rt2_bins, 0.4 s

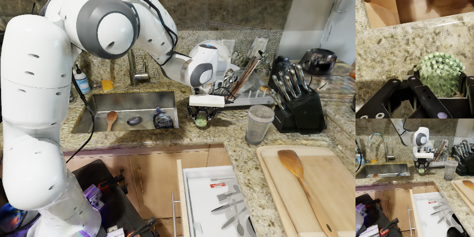R 605 44 205, -2 -1 -100, -71 71 1, 50. Camera 53 -447 779, 51 61 -61, 77 -64 0

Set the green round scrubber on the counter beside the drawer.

0 128 126 115 128 128 128 225
